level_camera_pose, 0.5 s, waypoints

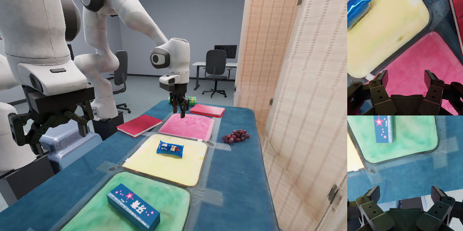R -261 205 319, -15 98 13, -58 1 -82, 85. L 25 299 727, 0 100 2, -52 -2 85, 60. Camera 425, 0 40 92, 100 0 0
R435551330485598513442501418085 L506575432500600502448498585060

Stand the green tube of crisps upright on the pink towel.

R431550330483598512441500419085 L512573458500600500408500538060
